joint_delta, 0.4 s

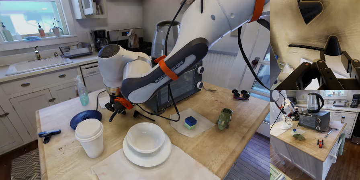R joints 5 60 21 -71 -52 132 50, 777 210 29, 34 -24 -91, 5 97 -24, 35. Camera 300 484 418, 70 -54 -47, -64 -77 -5

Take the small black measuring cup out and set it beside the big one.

R498500501499495500499522
